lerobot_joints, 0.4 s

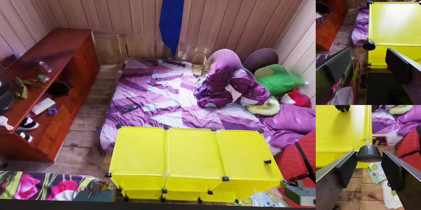R joints -135 51 115 -78 101 28 -65, 331 -706 6, 63 -1 -78, -1 -100 0, 39. L joints -50 -69 144 -103 79 56 -95, 293 265 57, 75 1 -66, 2 -100 0, 59. Torso joints 145. Base. Camera 108 -1 887, 66 0 -76, 2 -100 2
{"right_j1.pos": -135.1, "right_j2.pos": 51.2, "right_j3.pos": 114.5, "right_j4.pos": -78.4, "right_j5.pos": 100.8, "right_j6.pos": 28.5, "right_j7.pos": -65.3, "right_grip.pos": 49, "left_j1.pos": -50.0, "left_j2.pos": -69.4, "left_j3.pos": 144.2, "left_j4.pos": -102.7, "left_j5.pos": 79.2, "left_j6.pos": 55.8, "left_j7.pos": -94.9, "left_grip.pos": 73, "t1.pos": 144.9, "forward.pos": 0.0, "left.pos": 0.0, "turn_left.pos": 0.0}

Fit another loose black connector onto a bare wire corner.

{"right_j1.pos": -134.8, "right_j2.pos": 51.0, "right_j3.pos": 114.3, "right_j4.pos": -78.3, "right_j5.pos": 100.5, "right_j6.pos": 28.4, "right_j7.pos": -64.9, "right_grip.pos": 42, "left_j1.pos": -50.0, "left_j2.pos": -69.4, "left_j3.pos": 144.2, "left_j4.pos": -102.7, "left_j5.pos": 79.2, "left_j6.pos": 55.8, "left_j7.pos": -94.9, "left_grip.pos": 74, "t1.pos": 144.9, "forward.pos": 0.0, "left.pos": 0.0, "turn_left.pos": 0.0}
